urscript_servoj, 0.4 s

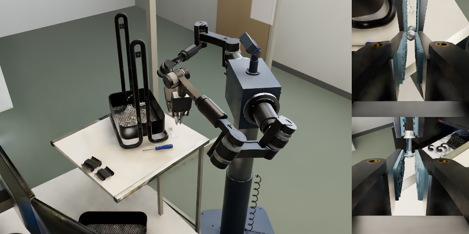R joints -3 39 -100 139 51 -64, 364 12 160, -6 86 -50, 100 5 -3, 11. L joints -27 65 -81 57 -86 -155, 363 41 191, 2 -36 -93, -100 -8 1, 8. Camera 539 1559 1251, -9 -82 -56, -99 10 0
servoj([-0.0603, 0.6741, -1.7506, 2.4300, 0.8831, -1.1088]) # right
rq_move(221) # right
servoj([-0.4723, 1.1424, -1.4170, 1.0035, -1.4950, -2.7010]) # left
rq_move(230) # left

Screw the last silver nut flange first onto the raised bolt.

servoj([-0.0592, 0.6701, -1.7577, 2.4276, 0.8806, -1.1052]) # right
rq_move(255) # right
servoj([-0.4801, 1.1337, -1.4427, 1.0208, -1.4796, -2.5804]) # left
rq_move(255) # left
